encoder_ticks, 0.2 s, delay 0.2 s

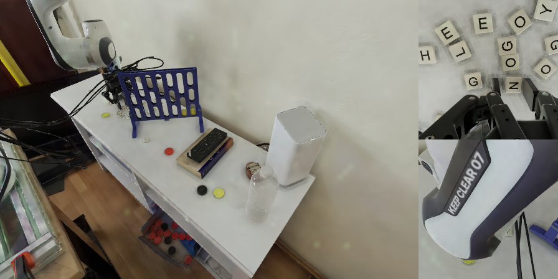R joints 14 48 12 -117 -32 161 -41, 474 276 14, -1 0 -100, -100 -7 1, 34. Camera 182 -579 569, 50 51 -70, 70 -71 -3
2208,2599,2185,722,1688,3883,1586,34

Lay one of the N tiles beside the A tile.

2215,2599,2181,722,1689,3888,1587,33
